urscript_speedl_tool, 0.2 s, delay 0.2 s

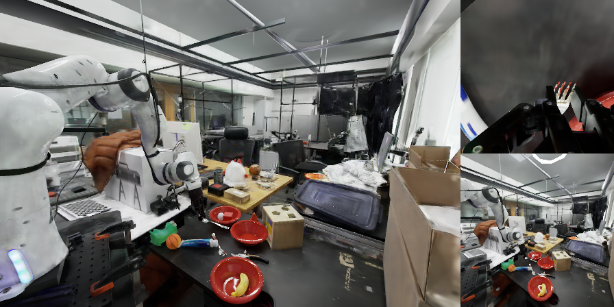R -148 513 873, 22 97 -9, 46 -2 89, 23. Camera 574, 0 20 98, 100 0 0

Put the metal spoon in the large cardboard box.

speedl(in_tool([0.004, 0.000, 0.004, 0.02, 0.00, -0.02]), a=5)
rq_move(254)
